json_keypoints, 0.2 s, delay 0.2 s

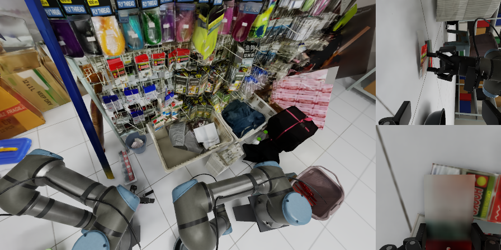R 132 -48 15, 13 4 -99, 98 18 13, 59. L 169 230 114, -17 -97 -17, -3 -17 98, 88. Camera 49 112 1250, 53 -16 -84, -16 -98 8
{"right": {"points": [116.7, -52.7, 133.9, 93.3, -55.5, 9.8, 170.2, -41.4, 20.1]}, "left": {"points": [188.8, 346.7, 135.1, 167.1, 221.1, 167.2, 170.2, 239.5, 61.3]}}

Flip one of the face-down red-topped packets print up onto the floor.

{"right": {"points": [116.9, -52.8, 140.8, 98.5, -54.7, 17.3, 165.9, -42.4, 26.4]}, "left": {"points": [188.9, 346.6, 135.1, 167.2, 221.0, 167.1, 170.4, 239.5, 61.1]}}
